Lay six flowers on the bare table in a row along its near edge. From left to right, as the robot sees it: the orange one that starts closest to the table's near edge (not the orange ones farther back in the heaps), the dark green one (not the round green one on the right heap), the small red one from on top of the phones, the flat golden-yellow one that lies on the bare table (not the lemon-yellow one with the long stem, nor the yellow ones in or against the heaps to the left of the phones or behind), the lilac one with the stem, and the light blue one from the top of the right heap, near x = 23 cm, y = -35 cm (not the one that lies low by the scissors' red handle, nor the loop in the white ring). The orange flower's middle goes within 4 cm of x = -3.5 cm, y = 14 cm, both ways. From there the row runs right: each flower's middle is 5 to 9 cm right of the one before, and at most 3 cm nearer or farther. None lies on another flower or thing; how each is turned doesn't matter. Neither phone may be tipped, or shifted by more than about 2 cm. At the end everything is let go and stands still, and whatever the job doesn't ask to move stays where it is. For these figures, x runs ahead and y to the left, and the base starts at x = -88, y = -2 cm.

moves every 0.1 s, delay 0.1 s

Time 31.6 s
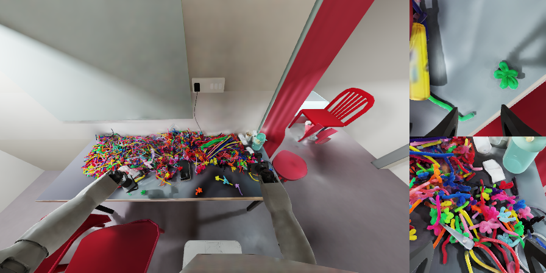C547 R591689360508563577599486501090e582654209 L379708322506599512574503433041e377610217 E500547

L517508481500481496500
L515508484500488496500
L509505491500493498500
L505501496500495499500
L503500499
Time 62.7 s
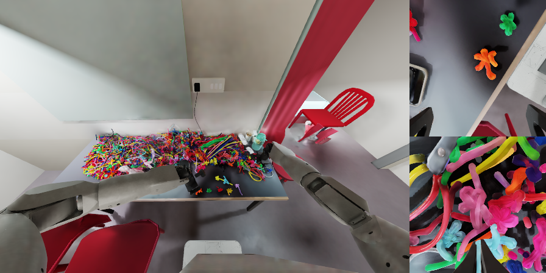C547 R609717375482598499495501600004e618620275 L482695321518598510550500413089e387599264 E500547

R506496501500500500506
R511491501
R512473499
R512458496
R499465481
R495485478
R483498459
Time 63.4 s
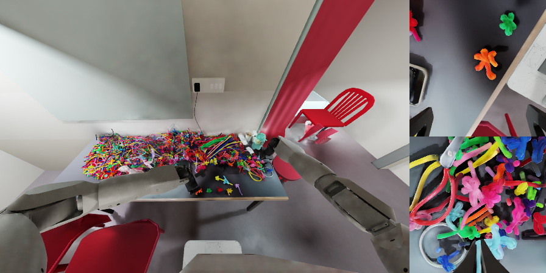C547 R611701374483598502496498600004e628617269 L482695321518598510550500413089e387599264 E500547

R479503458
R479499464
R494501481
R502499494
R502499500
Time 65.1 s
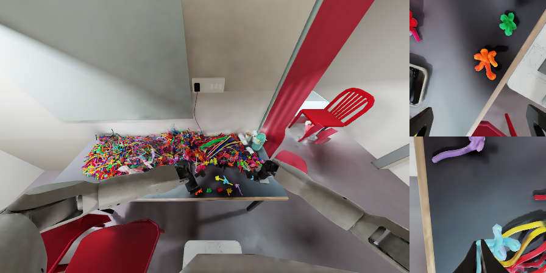C547 R586705330483598500496499600004e645621239 L482695321518598510550500413089e387599264 E500547

R486536467
R495533484
R496524493
R498514499
R500509501
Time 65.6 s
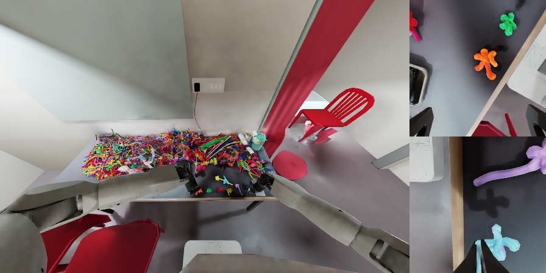C547 R581718318483598498496502600004e643624232 L482695321518598510550500413089e387599264 E500547

R500505501501499499521
R501503500501499499521
R499501501500500500513
hold
hold
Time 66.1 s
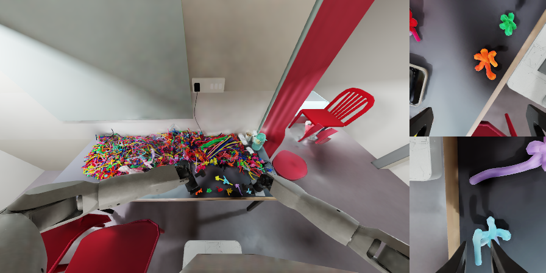C547 R582719318483599499496501600024e643625232 L482695321518598510550500413089e387599264 E500547

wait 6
R502493499
R503485500
R507469500501499500540
R513457500500500500540
R528451499501506499540
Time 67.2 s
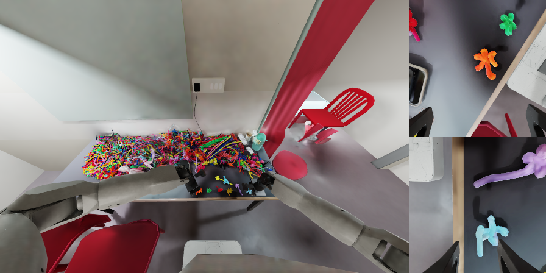C547 R581712318482598498494501600048e646622232 L482695321518598510550500413089e387599264 E500547

R539454495501510499533
R538469490500509499521
R531485486498507499508
R514497488498504499500
R501500492
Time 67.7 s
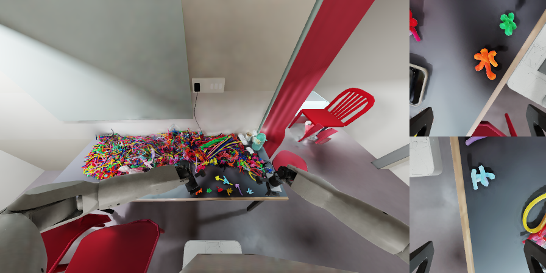C547 R597694318483599502507500600089e657609227 L482695321518598510550500413089e387599264 E500547

R499500497
R499501498
R500501498
R500501498
hold
hold
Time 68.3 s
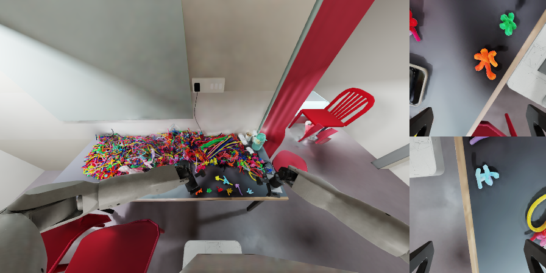C547 R597694316483599501508500600089e658609226 L482695321518598510550500413089e387599264 E500547

hold
hold
hold
hold
hold
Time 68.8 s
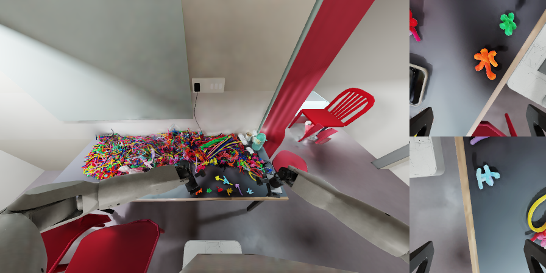C547 R596694316483599501508500600089e658609226 L482695321518598510550500413089e387599264 E500547

hold
hold
hold
hold
hold
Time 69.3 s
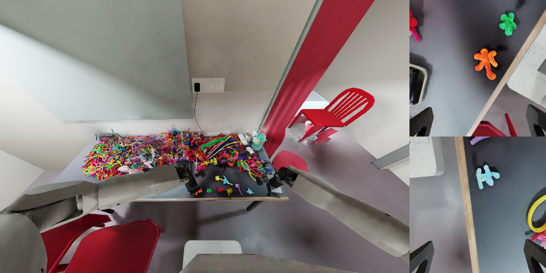C547 R596694316483599501508500600089e658609226 L482695321518598510550500413089e387599264 E500547

hold
hold
hold
hold
hold
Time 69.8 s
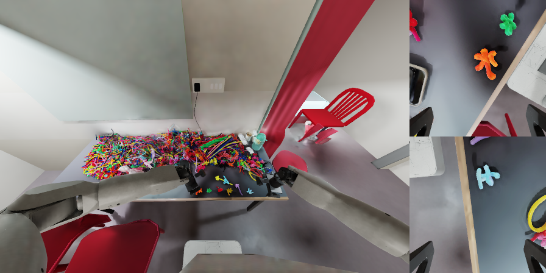C547 R596694316483599501508500600089e658609226 L482695321518598510550500413089e387599264 E500547

done
